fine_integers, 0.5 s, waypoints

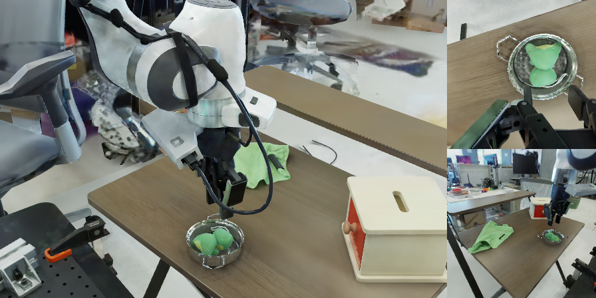R 523 39 95, 2 0 -100, 11 99 0, 46. Camera 97 -582 649, 49 71 -51, 82 -57 0
52283,3921,9490,1656,31143,15,4634

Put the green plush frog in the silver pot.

51479,3994,13934,1640,31340,-33,4561
